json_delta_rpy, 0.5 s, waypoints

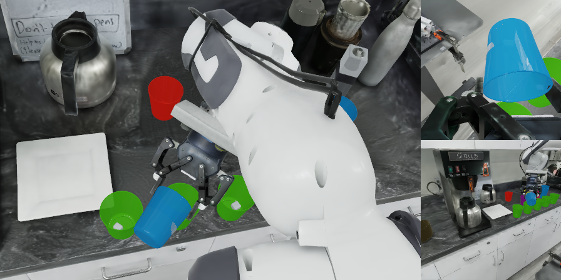R 479 45 140, -53 56 -64, 72 70 2, 73. Camera 178 164 854, 49 -26 -83, -24 -96 15

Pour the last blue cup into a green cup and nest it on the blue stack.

{"arm": {"position": {"x": 15.0, "y": -15.2, "z": 3.8}, "rotation": {"roll": 18.9, "pitch": 18.7, "yaw": 3.7}, "grip": 0.38}}
